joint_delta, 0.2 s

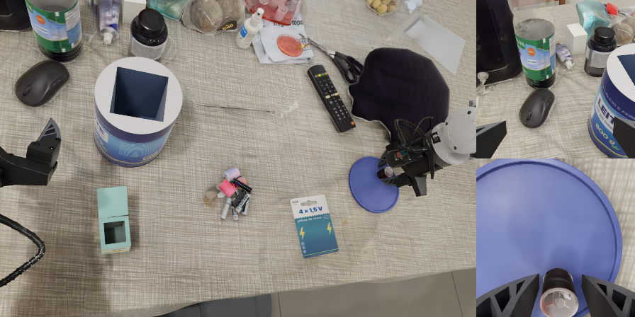R joints 18 -49 -88 -88 45 -1 22, 342 -407 28, 0 0 -100, 100 6 0, 32. L joints 115 -82 -125 -134 10 50 -57, 360 306 220, 78 -22 -59, -27 -96 0, 90. Camera 148 204 704, 30 -34 -89, -10 -94 32

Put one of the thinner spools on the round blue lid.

R500500500501498498500506
